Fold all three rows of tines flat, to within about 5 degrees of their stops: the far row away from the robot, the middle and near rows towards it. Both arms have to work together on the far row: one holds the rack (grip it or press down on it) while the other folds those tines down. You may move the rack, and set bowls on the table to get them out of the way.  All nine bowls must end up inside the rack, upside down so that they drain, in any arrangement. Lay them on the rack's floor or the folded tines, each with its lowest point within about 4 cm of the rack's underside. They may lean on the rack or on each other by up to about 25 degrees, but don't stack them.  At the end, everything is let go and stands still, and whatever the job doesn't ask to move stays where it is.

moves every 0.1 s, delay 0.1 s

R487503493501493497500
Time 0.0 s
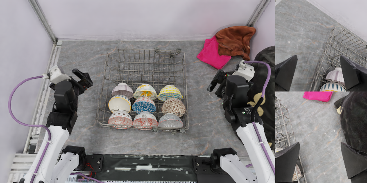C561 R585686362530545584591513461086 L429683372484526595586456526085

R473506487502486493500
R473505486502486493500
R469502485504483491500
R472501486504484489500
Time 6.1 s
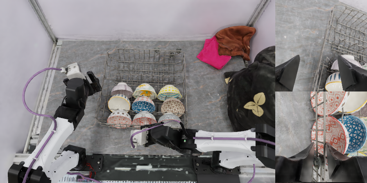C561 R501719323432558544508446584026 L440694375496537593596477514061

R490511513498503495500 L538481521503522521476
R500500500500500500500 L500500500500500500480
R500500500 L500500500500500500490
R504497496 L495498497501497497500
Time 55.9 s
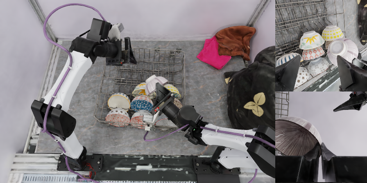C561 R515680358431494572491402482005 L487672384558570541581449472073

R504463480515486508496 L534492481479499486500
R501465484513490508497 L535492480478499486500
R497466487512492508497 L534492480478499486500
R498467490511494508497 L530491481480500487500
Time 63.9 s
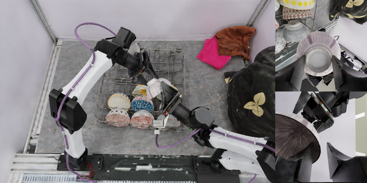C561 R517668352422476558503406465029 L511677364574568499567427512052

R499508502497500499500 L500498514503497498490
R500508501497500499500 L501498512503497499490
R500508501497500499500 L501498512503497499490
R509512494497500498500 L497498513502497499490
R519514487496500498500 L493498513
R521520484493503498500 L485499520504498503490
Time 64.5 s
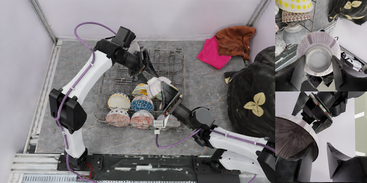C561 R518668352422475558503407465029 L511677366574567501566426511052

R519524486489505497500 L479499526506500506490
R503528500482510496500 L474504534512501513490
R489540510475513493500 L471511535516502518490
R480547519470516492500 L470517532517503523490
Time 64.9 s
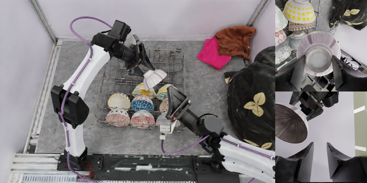C561 R523667346426475562506405469029 L507676376572569507568427507052

R479541524470519492500 L470519530518504525490
R484533524471521494500 L468519532519504526490
R487528521472522496500 L466520534519503527490
R488526519473522497500 L464519535520503528490
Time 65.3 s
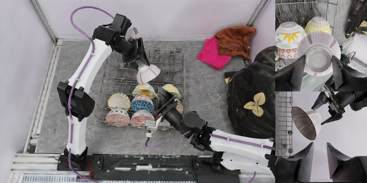C561 R515678352434498575497400495029 L502681386559579518581441493052

R487531518472521496500 L464518537521503528490
R487535516472520494500 L464517538521503528490
R487535514471519494500 L464516539521502528490
R487534511472519494500 L464513542523502527490
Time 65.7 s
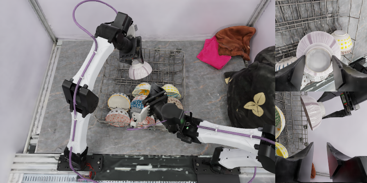C561 R509682357449517584499402520029 L495687396542585531591462481052

R487535509471519494500 L465511545524502527490
R490542509471518494500 L466510548525502527490
R493549509471518493500 L465511548525502527490
R500557508474517493500 L466513548524502527490
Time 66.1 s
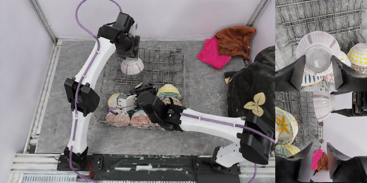C561 R501688362462538584504410543029 L488691407525585546595486473052

R505560508477515493500 L467511546524502526490
R511551506482512494500 L472499539522501521490
R510532502487507495500 L475498536521500518490
R506515499492503498500 L478495531520499515490
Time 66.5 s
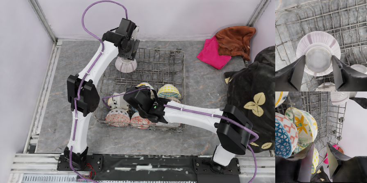C561 R500703365476556579507419559029 L482701416512582556594509467052

R502504497495501499500 L479496528519499514490
R502503498496501499500 L481491524518498512490
R502503498497500498500 L483480521517498510490
R502503499497500498500 L486476519516497507490
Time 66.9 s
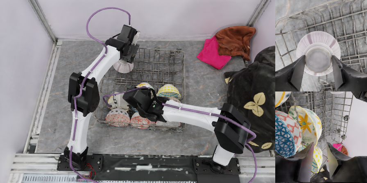C561 R501705365477558578508421561029 L480710421505579561592521466052

R502503499497500498500 L487475515514497506490
R502503500 L487478511512496505490
R502504500 L487480508511496505490
R501504500 L487480508510496505490
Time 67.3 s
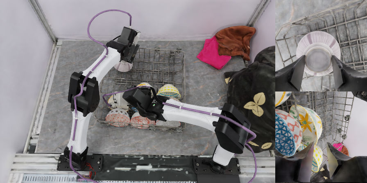C561 R501704364478560577508423563029 L479711424504576565591525466052

R501504500 L487480508510496505490
L488476508511497504490
L488475507510496504490
L488473506509496504490
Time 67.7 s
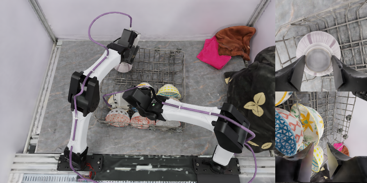C561 R501705364478561576507423564029 L479714424503575566590526466052

L488468507510496503490
L489468507510496503490
L489468507510496503490
L489470505509496503490
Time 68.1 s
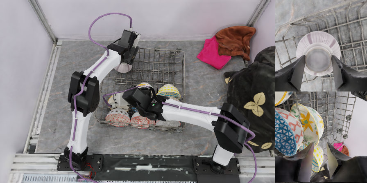C561 R501705364478561576507423564029 L478714424503574567590527467052

L491477504506497502490
L494489502503498502490
L497501500
L499509499
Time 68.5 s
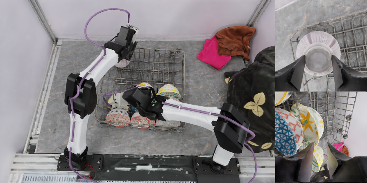C561 R501705364478561576507423564029 L476705426500568573591531472052

L501509499
L502509499
L502509499
L502509499
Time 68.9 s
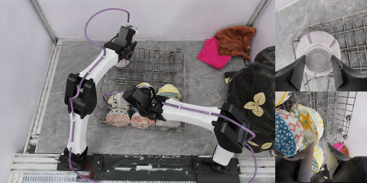C561 R501705364478561576507423563029 L475704426499568574591532472052

L502509499
L502508499
L501509499
L501508499
L502505499
hold
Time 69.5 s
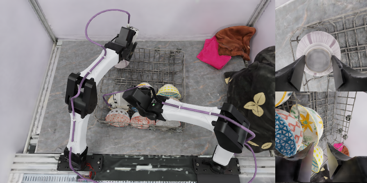C561 R501705364478561576508423563029 L475707426498569572590532472052

L502498500
L502498500
L501497500
L501497501
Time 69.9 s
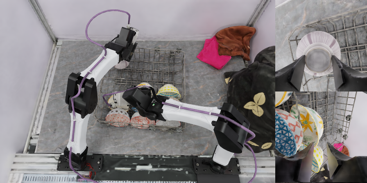C561 R501705364478561576507423563029 L475707426499570572590532471052

L501497501
L501497501
L501497501
L501497501
L501497501
R503501500503499499500 L499508502
R506504501505498498500 L497518503
R506504501505498498500 L497529503
R503496504505499499500 L496539502
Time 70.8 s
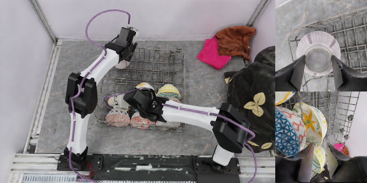C561 R503709364479561576505423564029 L476708426499569572591531471052

R498491511505501501500 L496540501
R496494517504503501500 L496535502
R496500522502504499500 L497524504
R494507526501505498500 L496516503
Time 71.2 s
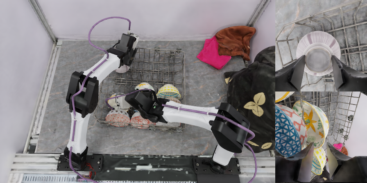C561 R504711365479561577503422563029 L476717425499570571590531470052

R491506524501504498500 L496511503502499500522
R491502520502503499500 L496510502501499500522
R491495513503502500472 L495509500500499501521
R492492509504501501472 L493509497
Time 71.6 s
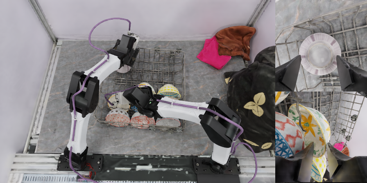C561 R503715371485562577503422563024 L477717427500568573591531471071

R493494505505500501482 L493496495
R496503498506499498500 L493481495
R496502497509499497500 L495468490495500498500
R496501497512499497500 L498458485493500493500
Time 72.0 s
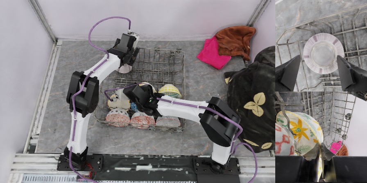C561 R503712374485556581508419558005 L477714427500568574591531472073

R497501497509498496496 L497469481492500493500
R497495499511498496496 L500470472488500488500
R497488501513498496496 L504468465486500483500
R497488502511498496496 L504474468487500484500
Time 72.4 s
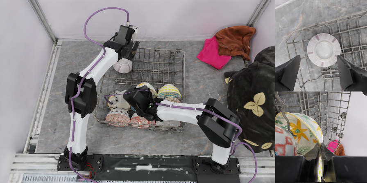C561 R503712373485549586507414550005 L478704426505570571592523470073

R498478504511499497496 L506469465486500481500
R499467506510500498496 L509466462484500479500
R499453507510501499496 L512463458482500475500
R499440507509502501496 L513460455480501473500
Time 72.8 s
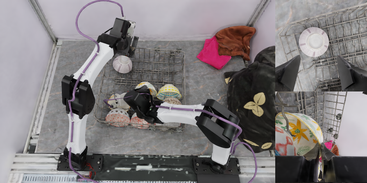C561 R502712374485546588501411546005 L480695420518575564594505468073

R499423505509502503496 L515462450479501473500
R498425505509502505496 L511474459483501480500
R499417503509502506496 L513476456482501479500
R505427496511497503496 L518480453482502478500
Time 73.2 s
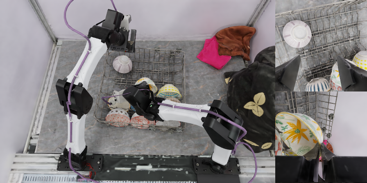C561 R502702375484544588499410544005 L484684412535576554593480468073

R509433490513491501496 L522478449481502475500
R509445490512492501496 L517480457485501480500
R510451486514487501496 L519483454484501479500
R505455485516483501496 L522488454482501478500
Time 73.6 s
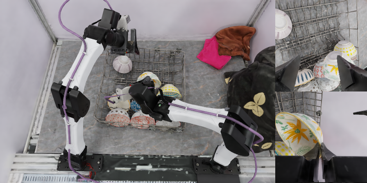C561 R506689373480538590496407538005 L489678403550573546586460470073

R502465486514484501496 L519496460483502482500
R501458484516482502496 L523492460484502480500
R499450484518479505496 L526487459485502478500
R498455486516482506496 L522489463487502481500
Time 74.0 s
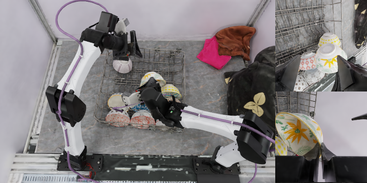C561 R510686368469532589486405529005 L493676394561570537579443477073

R501454482517480506496 L525484460487503479500
R499455482518479506496 L527482461487503477500
R500462484516482505496 L524488463487503480500
R503463482517481505496 L521489468489503483500
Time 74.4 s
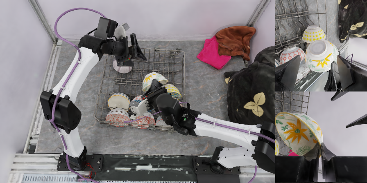C561 R512681363453525585480403517005 L498672385573562530568428484073

R501463482517481506496 L517490475491503486500
R503466480517481506496 L514493478492503488500
R502465481516483506496 L510497481493503492500
R498464484515484506496 L507500484494503494500
